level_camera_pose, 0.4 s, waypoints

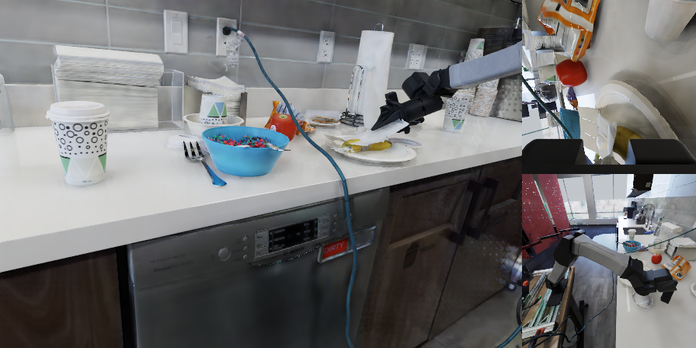R 323 178 885, -89 44 -6, 44 90 1, 8. Camera 234, 3 35 94, 100 -8 0
R581544471411544494544590501008

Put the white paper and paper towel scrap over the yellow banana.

R581545471411545494545589501021
